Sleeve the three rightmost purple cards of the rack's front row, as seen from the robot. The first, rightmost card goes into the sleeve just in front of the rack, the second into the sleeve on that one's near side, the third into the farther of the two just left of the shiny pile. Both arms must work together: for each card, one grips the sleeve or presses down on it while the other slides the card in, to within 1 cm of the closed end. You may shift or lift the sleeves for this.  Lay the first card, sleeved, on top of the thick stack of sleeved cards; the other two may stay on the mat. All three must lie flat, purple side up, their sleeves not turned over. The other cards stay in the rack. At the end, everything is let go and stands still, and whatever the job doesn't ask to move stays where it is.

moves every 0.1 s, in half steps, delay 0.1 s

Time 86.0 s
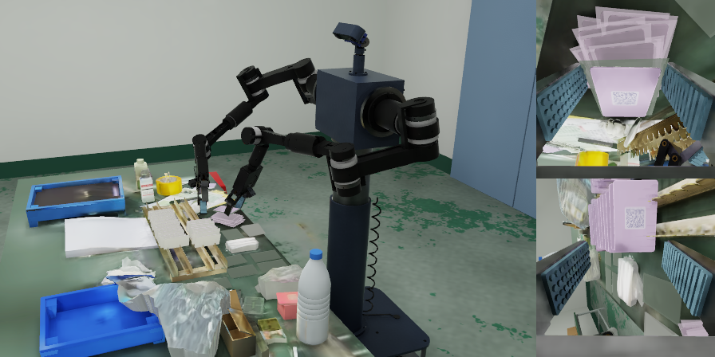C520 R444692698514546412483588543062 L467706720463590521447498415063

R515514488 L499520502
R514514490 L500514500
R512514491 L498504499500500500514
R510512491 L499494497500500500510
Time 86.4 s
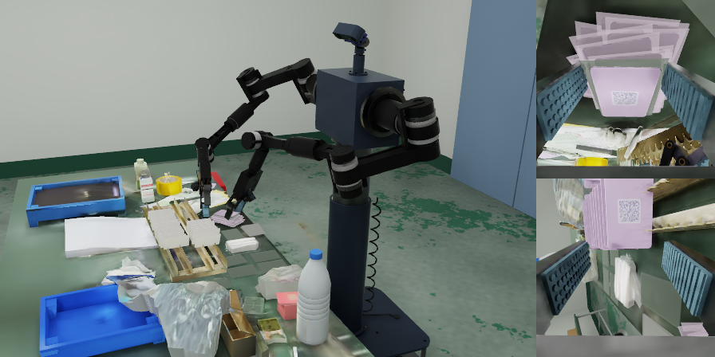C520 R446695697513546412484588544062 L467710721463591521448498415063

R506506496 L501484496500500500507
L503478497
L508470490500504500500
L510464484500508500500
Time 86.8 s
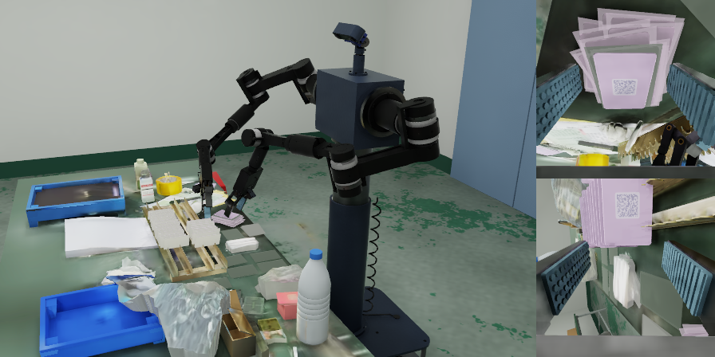C520 R448696696513546412484588544062 L467706720463590521447498415071

L511478464501518503500
L512494445503528503500
L518504421504536499500
L526510405504544499500
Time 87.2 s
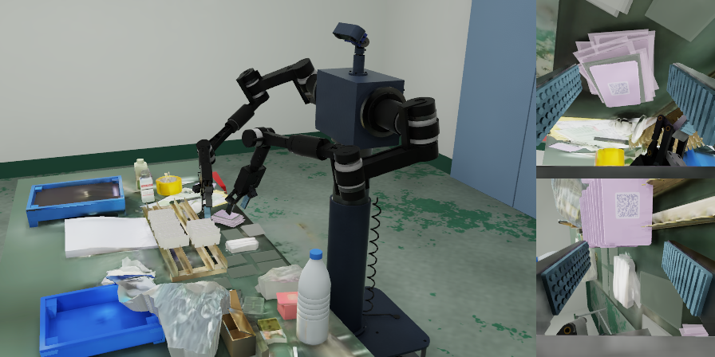C520 R448696696513546412484588544062 L470702714465590527435498424071

L523510398504544499500
L523508402504542499500
L518504421503532499500
L513504436503524499500
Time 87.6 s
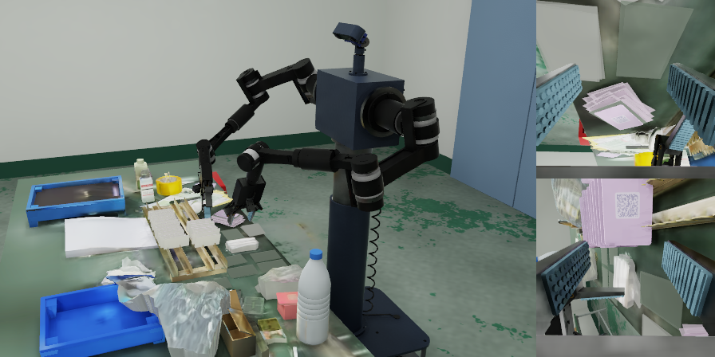C520 R448696696513546412484588544062 L476704691479589540411499455071

L502512458502518501500
L496522477503508499500
L493522489
L489518494500500500500
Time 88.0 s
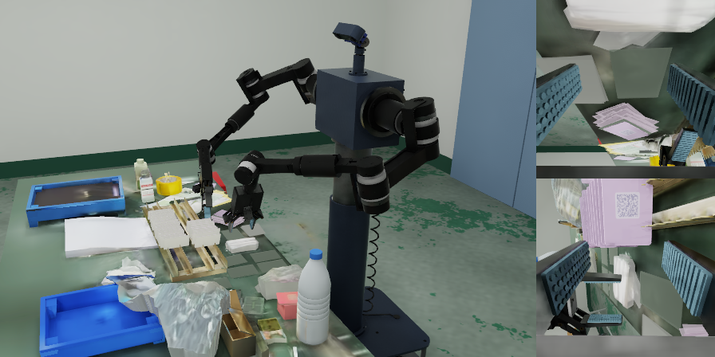C520 R448696696513546412484588544062 L476707683484588544406500466071

L494508500
hold
hold
hold
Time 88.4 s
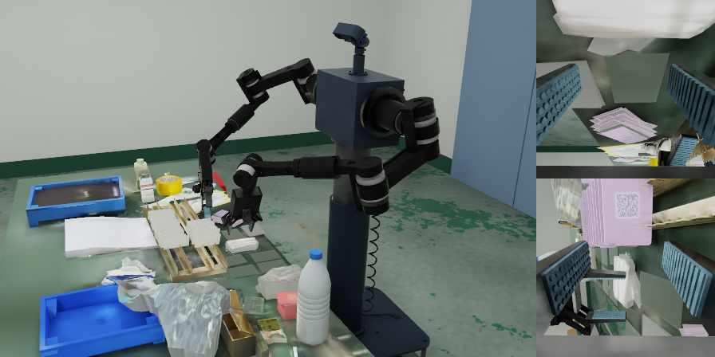C520 R448696696513546412484588544062 L476709683484588544406500466071

R501504492498498499500 L490496503
R501508485 L482490508499498502500
R504516472496498499500 L479490516499496502500
R504520461 L479492518
R506516466 L489508513500498500500
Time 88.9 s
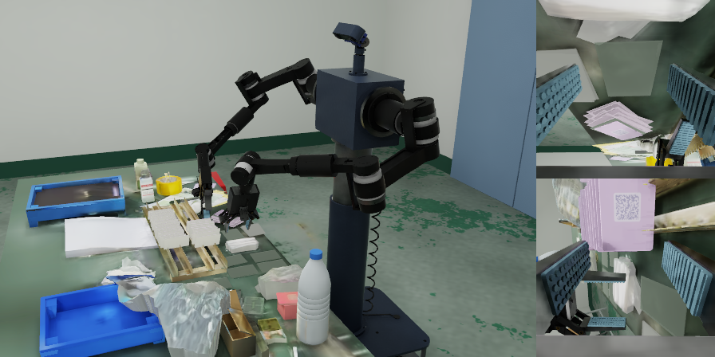C520 R448699691515544411483589542062 L472707686483588543406499465071

R503512475 L498524510
R502508484 L501522504
R502504488 L502516501
R501502492499500502485 L500508500
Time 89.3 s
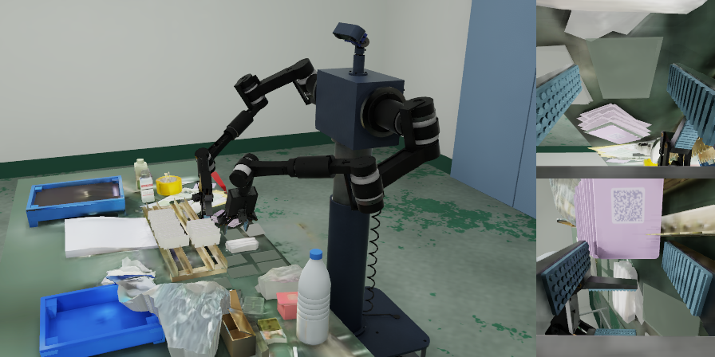C520 R448701687515544411484590541062 L471711687482588543407499463071

R501502496499500502485
R500502500500500500489
R500500500500500500495
R501500498500500500495
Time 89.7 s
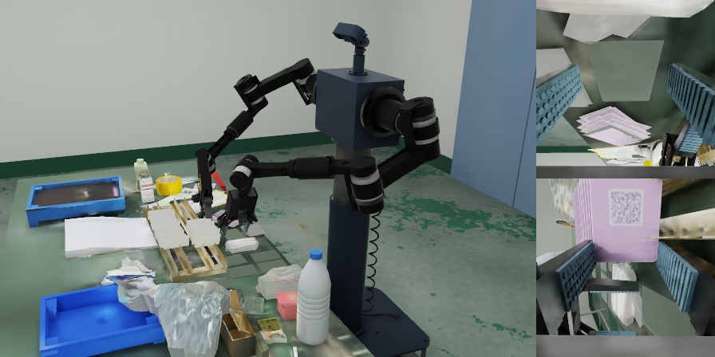C520 R448702686515544411483589541053 L471711687482588543407499463071

R500500500500500500495
R499488497500500500505
R498476495
R498468499
R497464501
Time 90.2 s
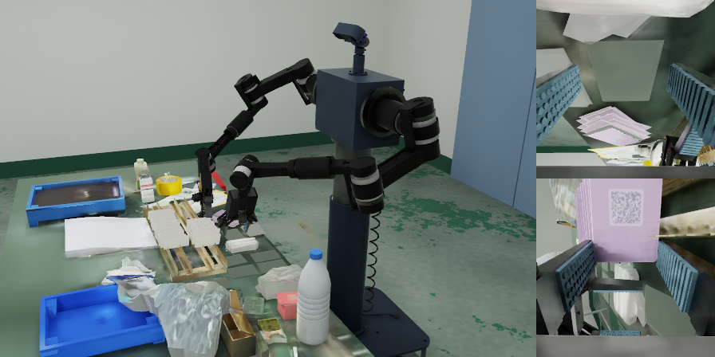C520 R449700686515544411484589542053 L471711687482588543407499463071

R494466521501496503500
R489470541502494505500
R494484540506486513500
R501498537510476521500
